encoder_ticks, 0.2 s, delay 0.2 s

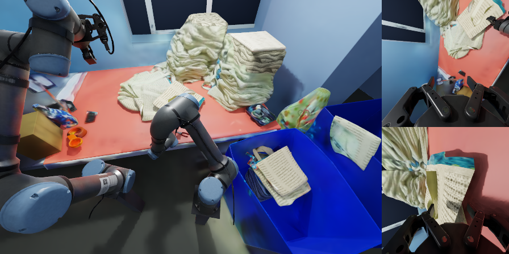R joints -31 -136 -116 24 35 138, 614 28 54, 90 -10 -43, -41 17 -90, 87. L joints -94 -62 -79 -85 118 63, 336 274 694, 64 42 -64, -54 -35 -76, 87. Camera -233 -245 980, 62 10 -78, 16 -99 0
1690,505,727,2322,2442,3619,87,978,1344,1147,1076,3386,2769,87

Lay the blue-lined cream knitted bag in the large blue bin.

1660,487,769,2332,2460,3578,88,978,1344,1147,1076,3386,2769,88
